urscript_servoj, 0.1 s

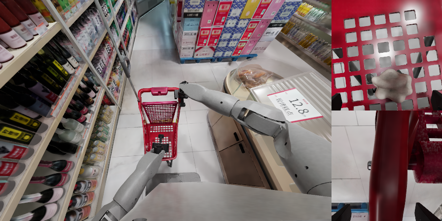R joints -57 -24 80 64 69 35 49, 735 -73 701, 37 0 -93, -1 100 0, 62. L joints -10 19 -33 -90 43 40 -33, 381 101 482, 38 -5 -92, -12 -99 0, 88. Torso joints -367. Base. Camera 157 60 1414, 53 -1 -85, -3 -100 -1
servoj([-1.0002, -0.4174, 1.3943, 1.1118, 1.1993, 0.6035, 0.8570]) # right
rq_move(81) # right
servoj([-0.1829, 0.3385, -0.5783, -1.5643, 0.7456, 0.7068, -0.5717]) # left
rq_move(4) # left
set_torso([-0.367])
set_base([0.000, 0.000, 0.0000])

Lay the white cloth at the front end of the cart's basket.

servoj([-1.0002, -0.4190, 1.3943, 1.1118, 1.1993, 0.6024, 0.8570]) # right
rq_move(75) # right
servoj([-0.2150, 0.3764, -0.5783, -1.6540, 0.7267, 0.6854, -0.5717]) # left
rq_move(0) # left
set_base([0.000, 0.000, 0.0007])
